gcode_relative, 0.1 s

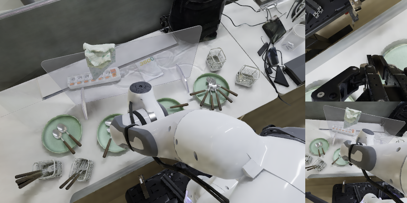R 310 157 175, -26 22 -94, 57 82 3, 15. Camera 138 173 1039, 34 -17 -92, -45 -89 0

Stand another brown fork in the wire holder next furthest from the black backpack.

G91 G1 X0.5 Y12.1 Z6.4 A1.2 B1.4 C-0.9 S0.0
